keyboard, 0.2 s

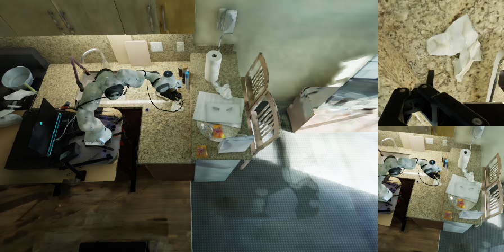R -128 1472 1033, 8 100 5, -87 5 49, 84. Camera 1644, 0 89 45, 100 0 0

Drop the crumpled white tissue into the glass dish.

> a10 f16 w14 k1 q7 j1
